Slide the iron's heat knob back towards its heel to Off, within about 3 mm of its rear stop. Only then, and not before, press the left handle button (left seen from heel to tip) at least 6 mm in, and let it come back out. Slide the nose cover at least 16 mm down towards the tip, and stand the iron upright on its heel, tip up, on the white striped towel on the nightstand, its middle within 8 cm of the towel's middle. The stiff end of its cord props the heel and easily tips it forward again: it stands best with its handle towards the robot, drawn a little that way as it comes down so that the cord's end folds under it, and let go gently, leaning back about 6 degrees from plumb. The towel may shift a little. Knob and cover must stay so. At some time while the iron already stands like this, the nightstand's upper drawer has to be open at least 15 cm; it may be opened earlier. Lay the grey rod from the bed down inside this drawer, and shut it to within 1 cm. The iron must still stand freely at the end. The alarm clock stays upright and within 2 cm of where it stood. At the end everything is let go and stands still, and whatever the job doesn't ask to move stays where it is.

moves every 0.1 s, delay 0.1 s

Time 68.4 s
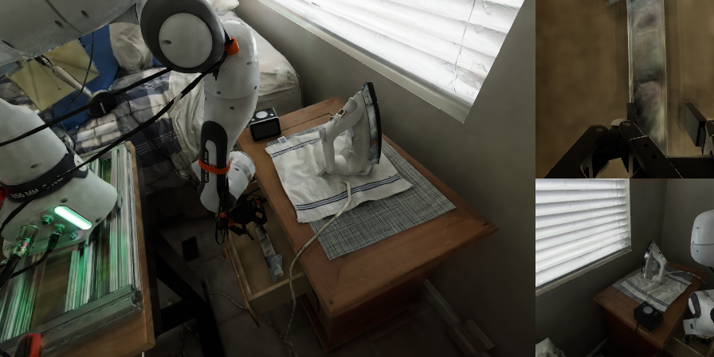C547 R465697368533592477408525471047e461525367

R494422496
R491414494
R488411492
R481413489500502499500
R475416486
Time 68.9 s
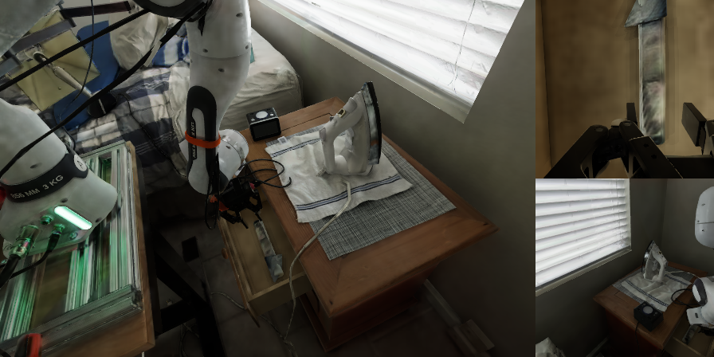C547 R463675368533592477408525469047e460506367

R462430481499505502500
R452443477498507505500
R441459473497509508500
R435470472496510510500
R434479473496510510500
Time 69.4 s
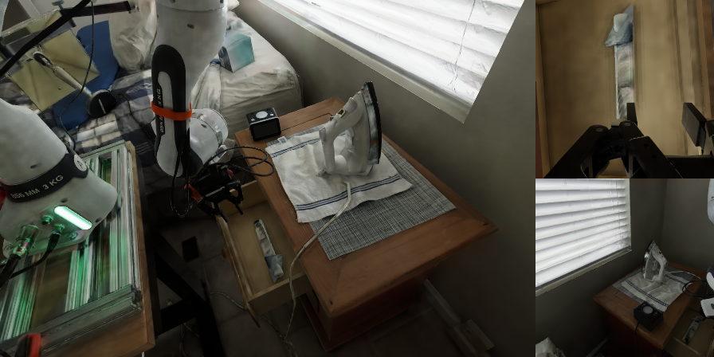C547 R448660361526593474406518472047e456491366

R436484474496510511500
R449496480497509508500
R462507485498508506500
R476522491499507504500
R484534494500506502500
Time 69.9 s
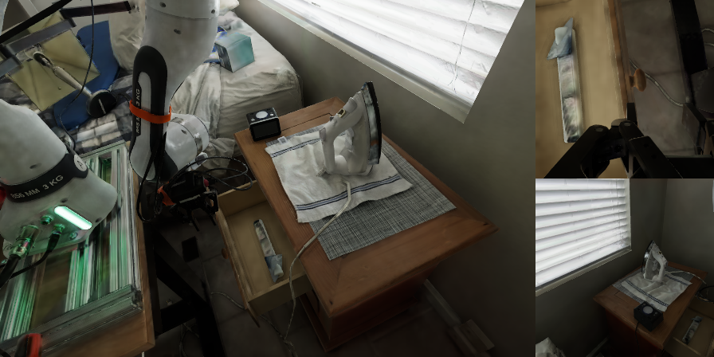C547 R431660355515594469403508477047e457493365

R496534499500506499500
R504531503501505497500
R512521508502505494500
R519513511503506491500
R527507514504507487500
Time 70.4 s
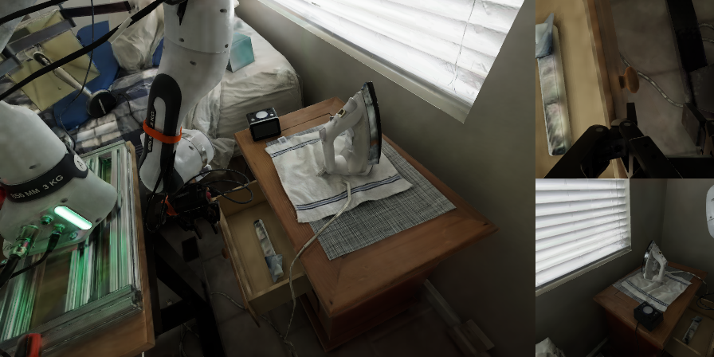C547 R432671355515593468402510482047e460503365

R536505518506507483500
R545505522507509477500
R549506525509510473500
R551507527510512471500
R551508528511512470500
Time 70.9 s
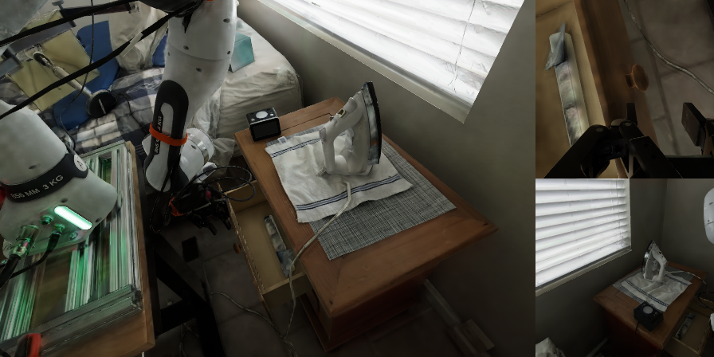C547 R444674361536589471407535493047e461507366

R551509528512512470500
R551509529513512470500
R550510529513511470500
R549510529513510471500
R547510529513509473500
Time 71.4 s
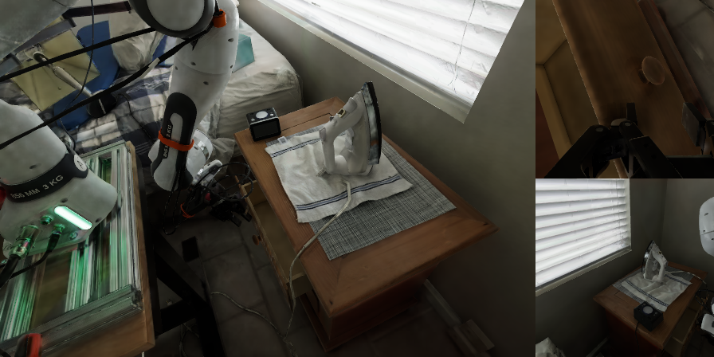C547 R461676369561575473426566513047e460516370

R545510528513508474500
R540509526512507477500
R536508523511506480500
R529506520509504484500
R525505517508503486500
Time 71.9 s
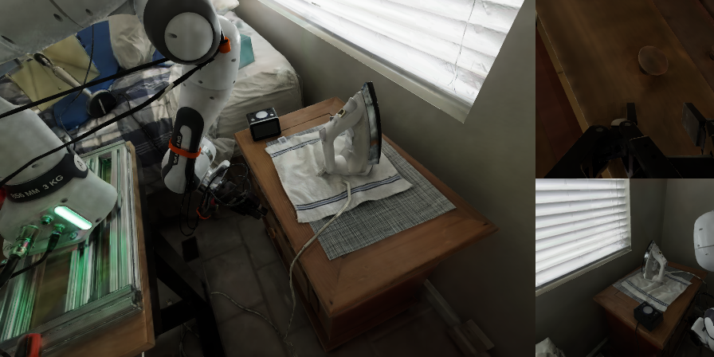C547 R474680376576560474447580529047e458526374

R521503514507502489500
R519502513506501490500e489510518
R514500511504500493500e490505517
R511498509503499494500
R509496506502499496500
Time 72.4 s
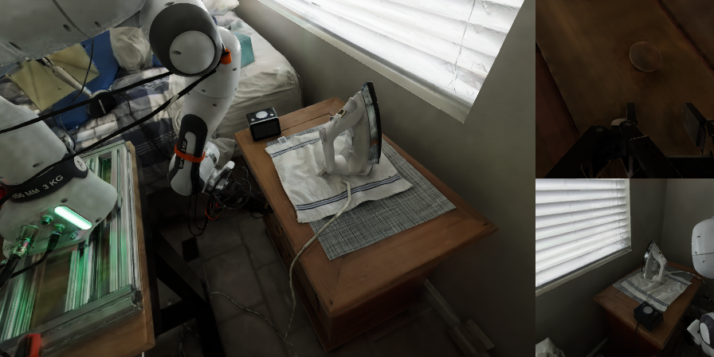C547 R478682379580555474455582535047e457531376

R507495504501499496500
R507495503501499497500
R507495503500499497500
R506495503500499497500
R505495502
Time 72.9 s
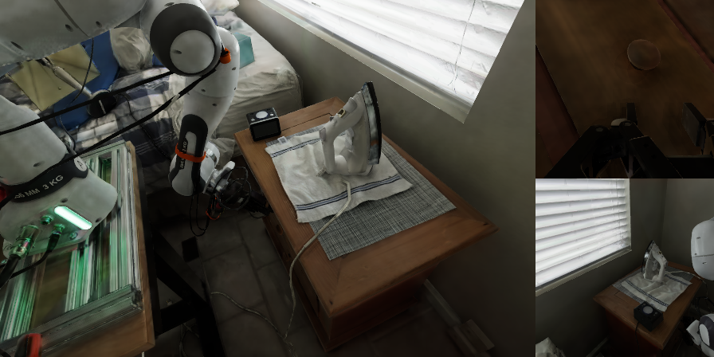C547 R479682379581553475456583535047e456532377

R503496501
R502496500
R502497500
R502497500
R502497500
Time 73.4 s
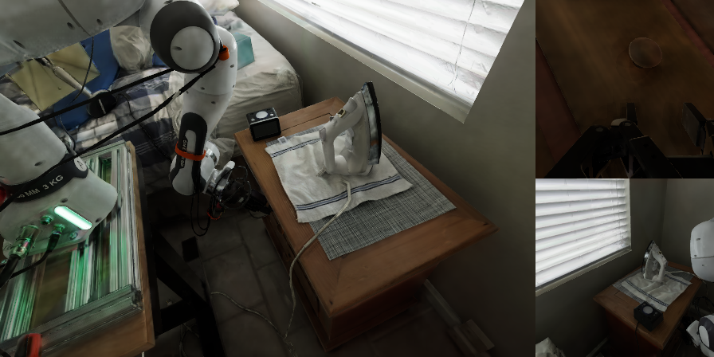C547 R480681380582552475458583535047e455532379

R502497500
R502497500
R502497500
R502497500
R501497500
R501498500
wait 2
R498498501500499500524
R495497501500499500524
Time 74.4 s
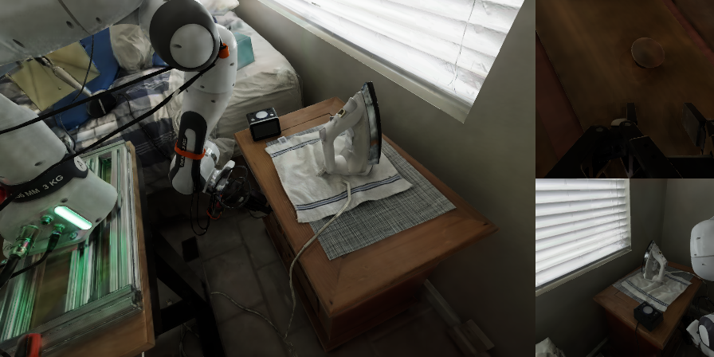C547 R480681380582552475458583535049e455531379

R486492502500499500521
R476488504500499500512
R464482503500501502500
R452478500500503505500
R445471492499506511500e500464504
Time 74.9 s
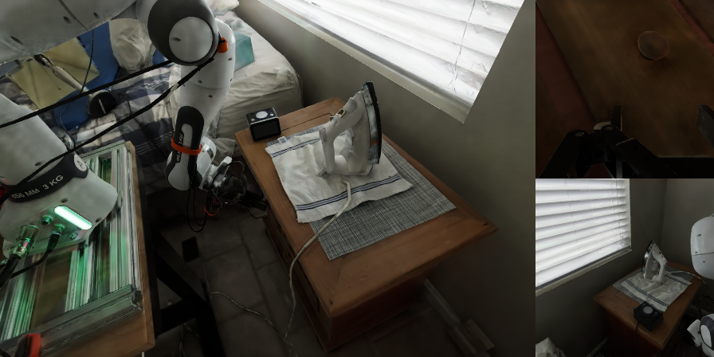C547 R476676382582552475458583535070e455526380

R443464486499509515500e504452496
R448463483499510516500
R454465483500510516500
R463474484500508514500
R469483485499506512500
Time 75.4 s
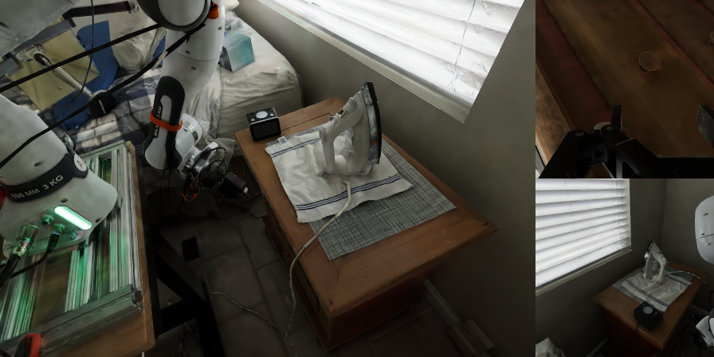C547 R462662379571562466451577540070e455512379

R475493488499503509500
R479501492499502508500
R481505495499501506500
R482507496499501506500
R483507497499501506500
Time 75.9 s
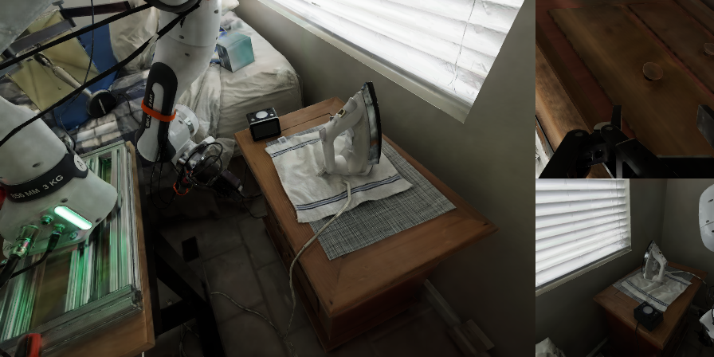C547 R460659377568564465450576541070e456507377

R483507497499501506500
R486506497499501504500
R491505497
R494505498
R497505499
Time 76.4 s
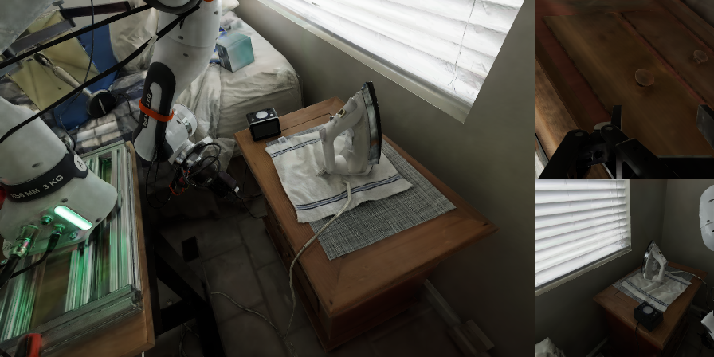C547 R456660377565567464446574541070e457507376

R499504500
R501503501
R502502501
R503501502
R502501502
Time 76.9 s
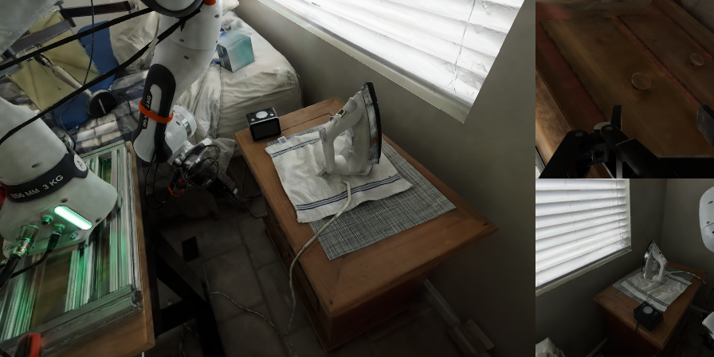C547 R456661376565567464446574541070e457508376

R502500501
hold
hold
hold
hold
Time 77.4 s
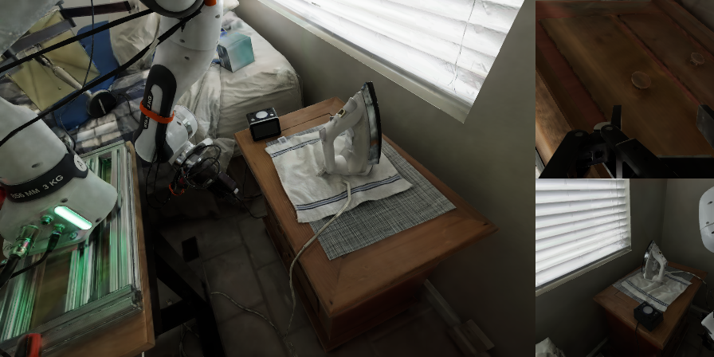C547 R456661377565567464446574541070e457508376

hold
hold
hold
hold
hold
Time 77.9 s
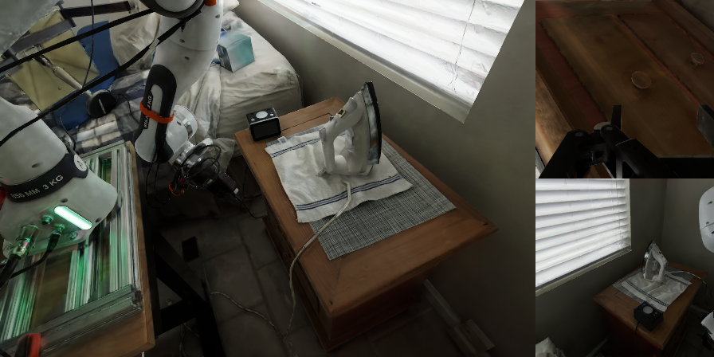C547 R456661377565567464446574541070e457508376

hold
hold
hold
hold
hold
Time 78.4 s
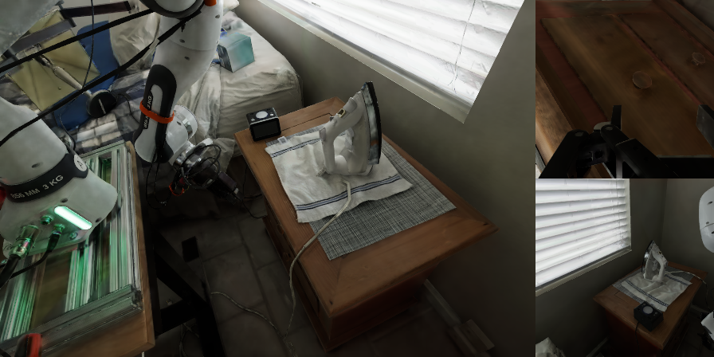C547 R456661377565567464447574541070e457508376

done
